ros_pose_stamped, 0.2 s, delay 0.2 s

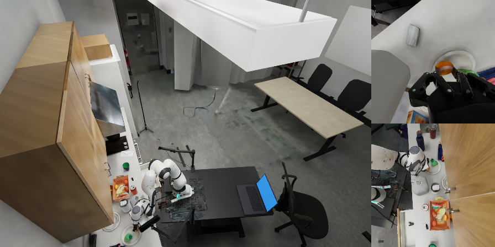R 419 367 54, 15 6 -99, 19 98 9, 47. Camera -3 1060 2001, -6 -74 -67, -100 8 0
pose: {position: {x: 0.4188, y: 0.3668, z: 0.0543}, orientation: {x: 0.099, y: 0.992, z: 0.039, w: 0.071}}
gripper: {position: 0.0471}

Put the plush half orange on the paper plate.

pose: {position: {x: 0.4294, y: 0.3746, z: 0.0375}, orientation: {x: 0.104, y: 0.991, z: 0.036, w: 0.079}}
gripper: {position: 0.0073}
